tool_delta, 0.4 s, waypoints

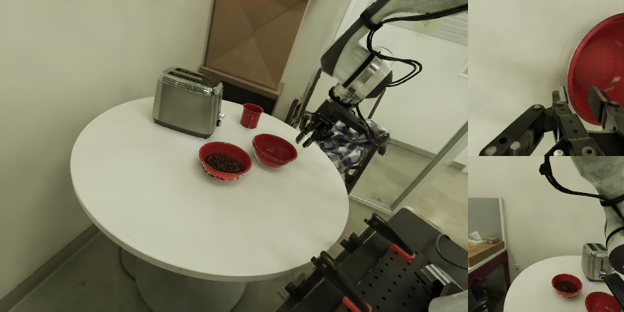R 332 358 693, -32 95 -2, -95 -32 -1, 28. Camera 455, 13 56 82, 97 -23 0

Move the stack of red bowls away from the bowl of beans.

R504497543498500498499
